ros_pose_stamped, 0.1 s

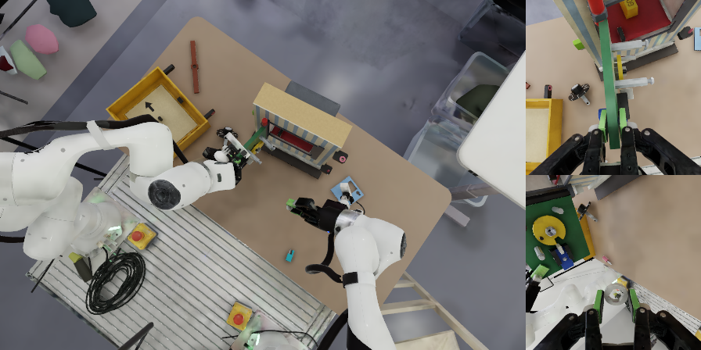R 454 -153 178, -20 80 -56, -18 -60 -78, 33. L 455 72 248, 51 -6 -86, -12 -99 0, 13. Camera 361 -111 1267, 11 8 -99, 59 -81 0
right_pose: {position: {x: 0.4543, y: -0.1534, z: 0.1781}, orientation: {x: -0.883, y: 0.037, z: 0.133, w: 0.448}}
right_gripper: {position: 0.0328}
left_pose: {position: {x: 0.4552, y: 0.0721, z: 0.2480}, orientation: {x: 0.962, y: -0.061, z: 0.264, w: 0.016}}
left_gripper: {position: 0.0132}

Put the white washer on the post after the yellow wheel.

right_pose: {position: {x: 0.4621, y: -0.1483, z: 0.1801}, orientation: {x: -0.861, y: 0.103, z: 0.164, w: 0.471}}
right_gripper: {position: 0.0000}
left_gripper: {position: 0.0004}
